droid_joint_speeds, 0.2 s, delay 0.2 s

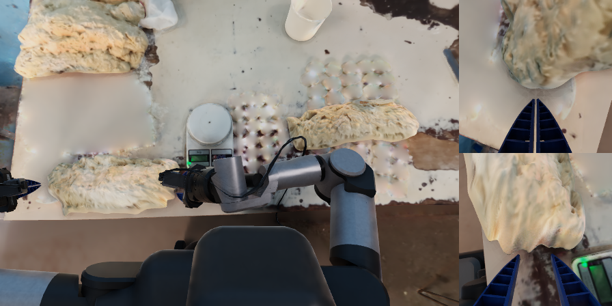R joints -68 -28 67 -120 126 -69 112, 243 147 46, 8 56 -83, 99 -17 -1, 45. L joints -16 98 -54 -44 -23 -73 51, 244 608 41, 26 -34 -90, -95 -26 -17, 3. Camera 152 6 906, 22 -1 -97, 0 -100 1

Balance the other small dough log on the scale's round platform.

[-0.08, -0.36, -0.02, -0.19, -0.20, 0.01, -0.08, 0.56, -0.15, 0.19, 0.05, -0.50, -0.10, 0.19, -0.33, 0.98]
